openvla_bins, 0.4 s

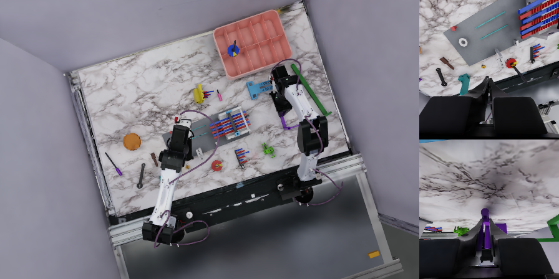R 326 -123 1450, 5 25 97, 96 -27 2, 14. L -92 50 1293, 14 -21 97, 99 2 -14, 0. Camera 1462, 0 -5 -100

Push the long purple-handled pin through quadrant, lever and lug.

128 127 106 128 128 128 0 128 128 128 128 128 128 0
